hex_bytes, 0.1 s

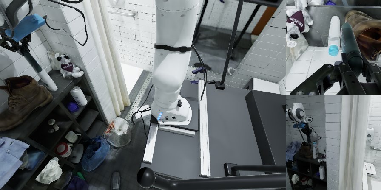R -526 390 543, -25 96 12, -37 2 -93, 25. Camera 997, 0 80 61, 100 0 0

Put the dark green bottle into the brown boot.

7DC83581C7BE7FA72BFF6
